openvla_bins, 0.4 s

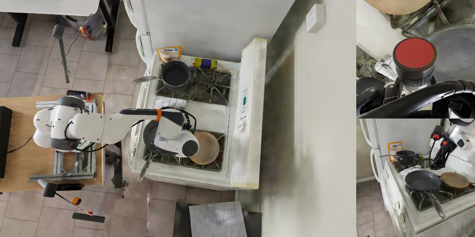R -5 58 1340, -15 -17 97, -75 66 0, 41. Camera 1457, 0 -27 -96

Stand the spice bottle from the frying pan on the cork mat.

161 144 122 76 176 104 4
